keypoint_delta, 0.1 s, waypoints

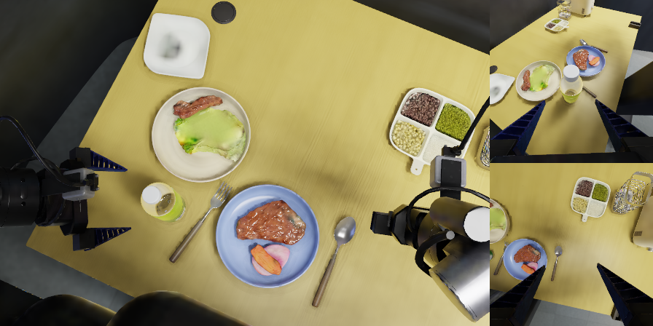R 273 775 75, 4 95 30, 99 0 -15, 102. L -211 830 118, 76 64 9, 11 0 -99, 102. Camera 1008, 0 98 21, 100 0 0

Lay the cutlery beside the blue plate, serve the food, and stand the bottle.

done
